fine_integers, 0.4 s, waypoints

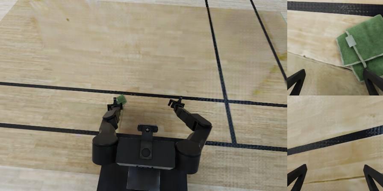R 569 -249 138, 77 7 -63, -12 -96 -26, 99. L 529 348 27, 61 32 -72, 28 -94 -18, 99. Camera -117 9 1459, 48 3 -88, 9 -100 1
56927,-24885,13770,-26601,3339,-12399,9873,52871,34781,2712,-26733,-2982,-9997,9885

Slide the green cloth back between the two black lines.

56937,-24894,13776,-26572,3283,-12437,9915,52483,35485,2528,-26664,-3061,-9862,9892
